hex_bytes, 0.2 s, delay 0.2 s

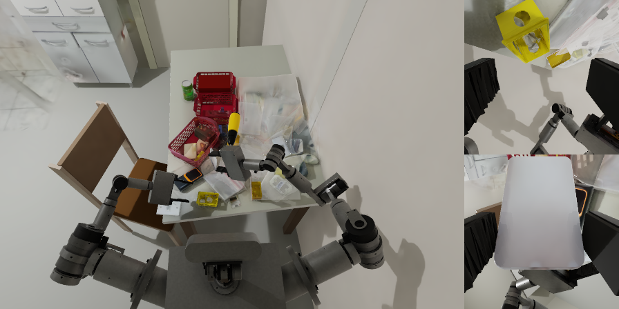R -65 1013 591, -70 59 41, 35 78 -52, 67. L -196 1135 501, 88 48 5, 19 -44 88, 72. Camera 1242, 1 85 53, 100 -1 0

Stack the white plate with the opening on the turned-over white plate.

8008008008008008009FB9EB6C76B68E29FE62C000
